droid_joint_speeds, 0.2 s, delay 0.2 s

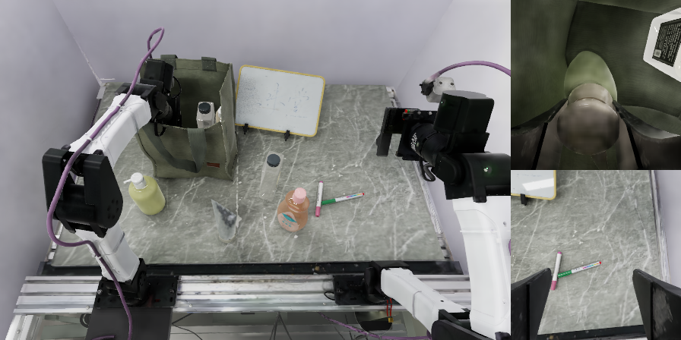R joints 2 58 77 -54 5 2, 268 -311 326, 82 -6 -56, -6 -100 3, 88. L joints -9 104 88 -45 -11 -11, 421 258 154, 50 10 -86, 8 -99 -6, 45. Camera -126 34 852, 51 -4 -86, -1 -100 4

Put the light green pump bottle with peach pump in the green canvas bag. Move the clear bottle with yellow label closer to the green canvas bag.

[-0.01, 0.00, 0.00, 0.01, -0.01, 0.00, 0.03, 0.01, 0.00, -0.02, 0.01, 0.00, 0.01, 1.00]
